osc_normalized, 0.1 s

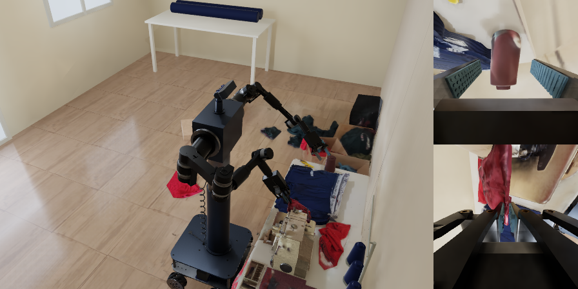R 461 -82 178, 56 12 -82, -80 -18 -58, 9. L 578 544 83, 74 -45 -51, 52 85 0, 83. Camera 671 -1574 1574, -33 75 -57, 92 40 0

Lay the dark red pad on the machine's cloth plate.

[-0.032, -0.008, -0.016, -0.011, 0.019, -0.005, 1.00, 0.000, 0.000, 0.000, 0.000, 0.000, 0.000, -1.00]
